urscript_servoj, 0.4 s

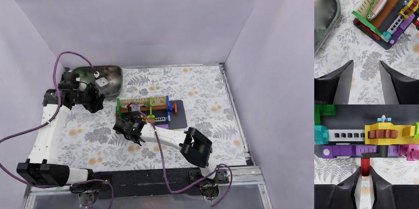R joints 64 114 89 -42 34 55, 257 66 90, 64 4 -76, 6 -100 -1, 14. L joints -5 85 92 -66 24 39, 327 229 253, 44 -44 -78, -76 -65 -6, 45. Camera -81 -27 966, 48 -3 -88, -4 -100 1
servoj([1.1203, 1.9864, 1.5476, -0.7355, 0.5879, 0.9572]) # right
rq_move(216) # right
servoj([-0.0882, 1.4812, 1.5977, -1.1462, 0.4149, 0.6859]) # left
rq_move(133) # left

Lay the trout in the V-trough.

servoj([1.1362, 2.0244, 1.5778, -0.7457, 0.6017, 0.9768]) # right
rq_move(255) # right
rq_move(130) # left
